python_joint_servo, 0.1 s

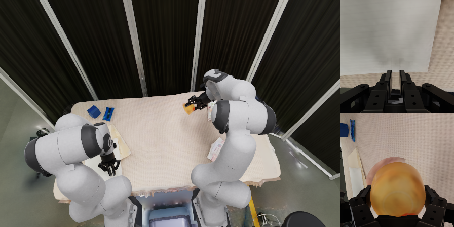R joints -34 18 22 -122 46 116 -87, 534 -215 171, -1 74 -67, 0 -67 -74, 64. L joints 23 1 -12 -163 6 132 -44, 202 301 43, -54 -2 -84, 7 -100 -2, 12. Camera -193 -41 1203, 56 -3 -83, -10 -99 -3
right.servo_j([-0.594, 0.309, 0.380, -2.128, 0.798, 2.022, -1.518])
right.gripper.move(0.064)
left.servo_j([0.396, 0.026, -0.205, -2.850, 0.112, 2.304, -0.771])
left.gripper.move(0.012)

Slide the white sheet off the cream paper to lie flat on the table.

right.gripper.move(0.024)
left.servo_j([0.410, 0.021, -0.189, -2.830, 0.146, 2.254, -0.719])
